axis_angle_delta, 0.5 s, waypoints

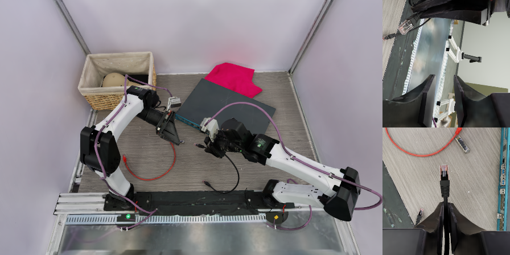R 169 -40 182, 34 72 -61, 89 -46 -4, 4. L 177 72 247, -39 -88 -27, -28 -17 95, 24. Camera -174 6 951, 50 2 -87, -1 -100 -3

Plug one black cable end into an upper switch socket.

right position: -2.5 -6.6 -4.6; rotation: -0.26 0.39 -0.88 44.0; gripper: 0.0
left gripper: 2.6
